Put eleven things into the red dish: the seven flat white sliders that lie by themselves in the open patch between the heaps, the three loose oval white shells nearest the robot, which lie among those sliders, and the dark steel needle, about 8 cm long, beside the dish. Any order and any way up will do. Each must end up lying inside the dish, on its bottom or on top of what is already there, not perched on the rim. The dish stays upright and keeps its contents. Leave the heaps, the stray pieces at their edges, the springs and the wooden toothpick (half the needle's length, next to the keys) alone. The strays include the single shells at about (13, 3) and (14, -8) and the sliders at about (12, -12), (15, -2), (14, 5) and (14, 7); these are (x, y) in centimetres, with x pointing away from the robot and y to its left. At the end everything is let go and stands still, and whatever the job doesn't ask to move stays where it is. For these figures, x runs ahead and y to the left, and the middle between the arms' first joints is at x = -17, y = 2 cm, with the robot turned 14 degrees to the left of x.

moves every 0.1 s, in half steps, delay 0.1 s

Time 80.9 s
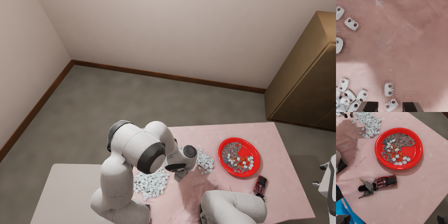C556 R660712308476595521566500576079e575649228 L523792339499600499441499419023e471645315

hold
hold
L502498504
L502496504
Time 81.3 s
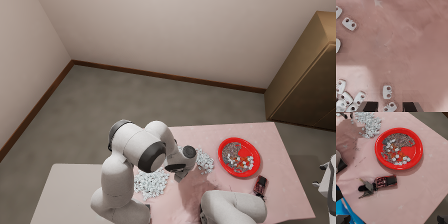C556 R660712308476595521566500576079e575649228 L523792339500600499441499419023e471645315

L501498503
L502498501
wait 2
L502514497
L505526496
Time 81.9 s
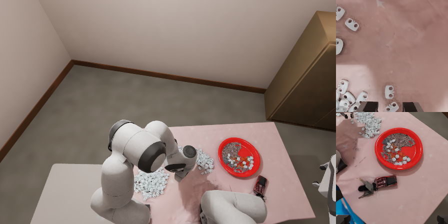C556 R660712308476595521566500576079e575649228 L523792339500600500441500419023e472646315

L508534495
L509538497
L509532497
L507528500
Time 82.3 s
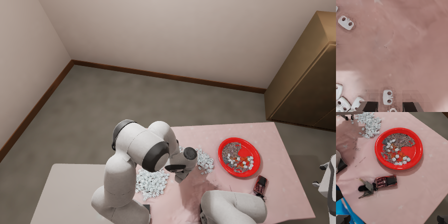C556 R660712308476595521566500576079e575649228 L523796338499600500441499419023e475648317

L505524503
L503520502
L501518503
L502516501
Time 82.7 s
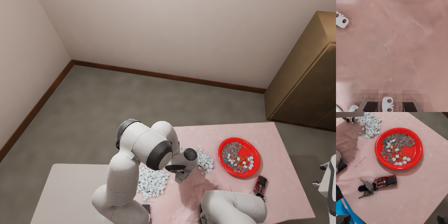C556 R660712308476595521566500576079e575649228 L524799338499600500441499419023e477650319

L502514501
L502512501
L502510501
L502506501
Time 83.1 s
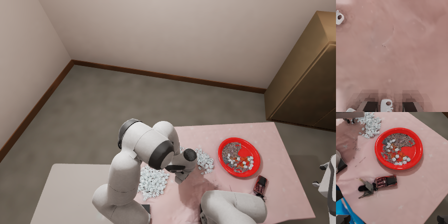C556 R660712308476595521566500576079e575649228 L523801338499600500441499419023e478651320

L502504501
L503504502
L503502502
hold
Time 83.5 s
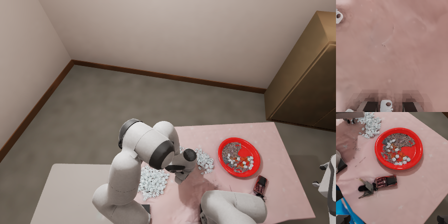C556 R660712308476595521566500576079e575649228 L523801338499600500441499419023e479651320

hold
L500504500
L500506500
L500508500
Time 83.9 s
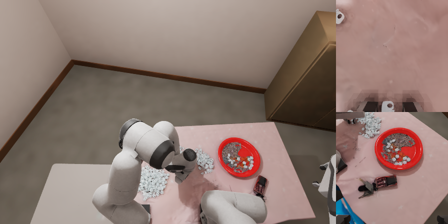C556 R660712308476595521566500576079e575649228 L524801338500600499441499419023e479652320

L500506500
L501504498
L500500500
hold
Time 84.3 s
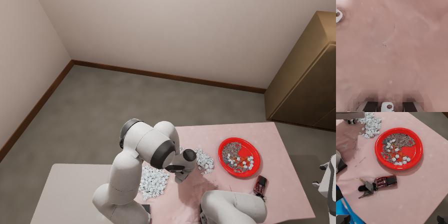C556 R660712308476595521566500576079e575649228 L523802338500600500441499419022e479652320

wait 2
L500500500500500500495
L500500500500500500495
L500500500500500500494
L498500499500500500495
L498500499500500500494
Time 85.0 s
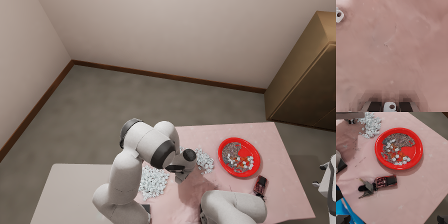C556 R660712308476595521566500576079e575649228 L524802339500600500441500419010e479652320

L499500497500500500495
L499500497500500500495
L499500497500500500495
L499500497500500500507
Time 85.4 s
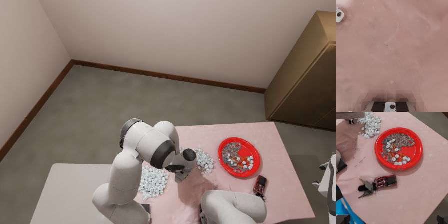C556 R660712308476595521566500576079e575649228 L524802339500600500441500419010e480652320

hold
hold
hold
L499488497499498502500
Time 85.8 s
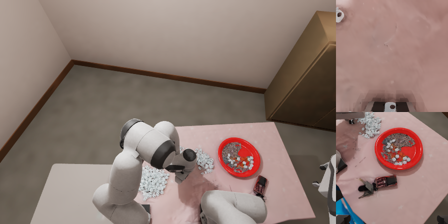C556 R660712308476595521566500576079e575649228 L524802339500600500441500419010e479652320

L499478497500496500500
L505446496500484500500
L512414493500474500500
L551396480499462502500
L583392467501454503500
L614416459502450504500
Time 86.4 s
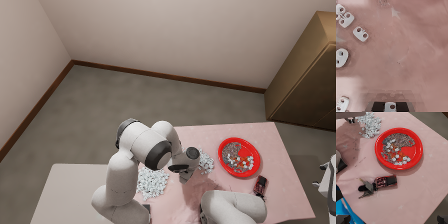C556 R660712308476595521566500576079e575649228 L532793337502600498455500411010e477649317

L641446458501448506500
L661472468500446504500
L673490478497446505500
L677502497495444504500
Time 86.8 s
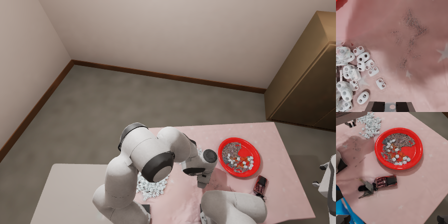C556 R660712308476595521566500576079e575649228 L557784331501600503483503402010e484649310

L677512513493444503500
L676516532492444502500
L676516544492444502500
L676514556492444502500
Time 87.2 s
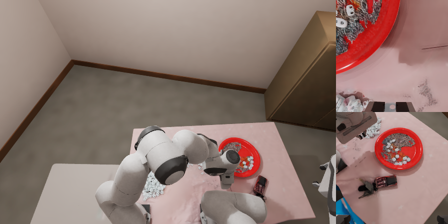C556 R660712308476595521566500576079e575649228 L582785335501600503511503401010e496659312

L676510563493444500500
L662516566493448500500
L650524566493450500500
L612538548491462499500
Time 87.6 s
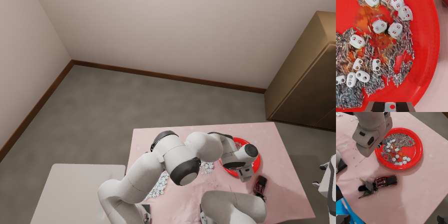C556 R660712308476595521566500576079e575649228 L602787344500600504533504406010e506671314

L579548532491470499500
L546544513490482501500
L527530503490488501500
L515512498490494501500
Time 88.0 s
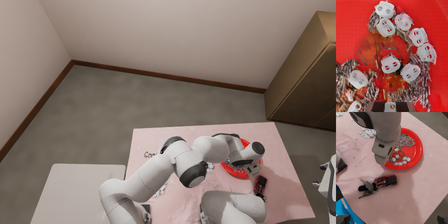C556 R660712308476595521566500576079e575649228 L610797348500600504543504410010e513683315

L512496496491496499500
L509486494491496499500
L509482494491496499500
L507480493491496499515
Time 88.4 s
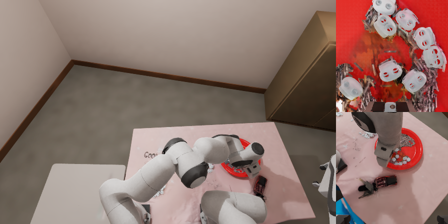C556 R660712308476595521566500576079e575649228 L611799348500600504544503410013e514686316

L507482493491496499515
L507482493491496499510
L505482492491496499500
L504484493493498500500
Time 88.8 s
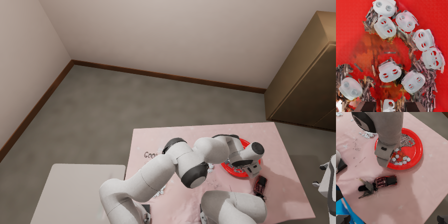C556 R660712308476595521566500576079e575649228 L612798348500600502546501411025e514686316

L502486497
L499490497
L497492498
L497496498
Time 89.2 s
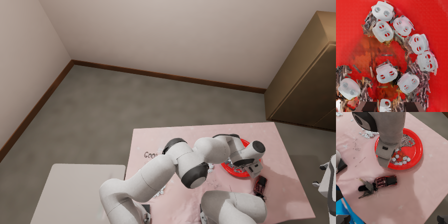C556 R660712308476595521566500576079e575649228 L612797348500600500546500411025e514686315

L496496500
L496498500
L496498500
L496498500
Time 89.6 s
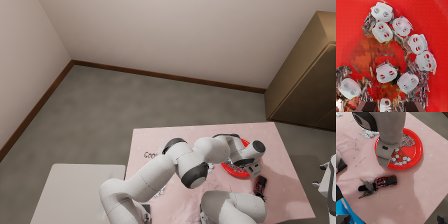C556 R660712308476595521566500576079e575649228 L612796348500600500545500411025e514686315

L497500498
L497500498
L497500498
L497500498
L497500498
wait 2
L499482502500498500500
L499464502500496500500
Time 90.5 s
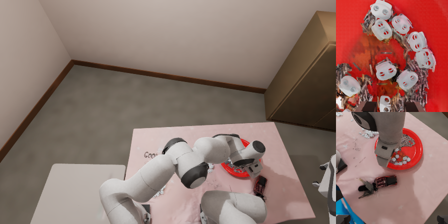C556 R660712308476595521566500576079e575649228 L612796347500600500545500411025e513685315

L468448498500484500500
L437436495500476500500
L388448490500462500500
L351464488501452498500
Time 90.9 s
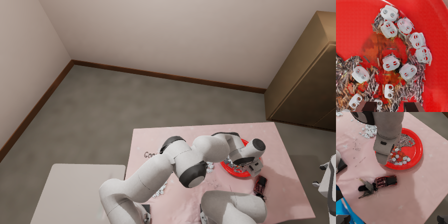C556 R660712308476595521566500576079e575649228 L607789347500600499552500415025e509677314

L325480483501446498500
L313490480503444499500
L314494478503444499500
L320492477503444499500
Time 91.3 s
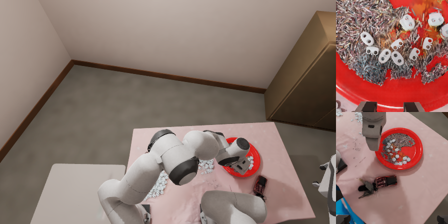C556 R660712308476595521566500576079e575649228 L578788346499600499575500434025e498660312

L327490477504444498500
L333488479502444497500
L337486481503444495500
L338486482503444495500
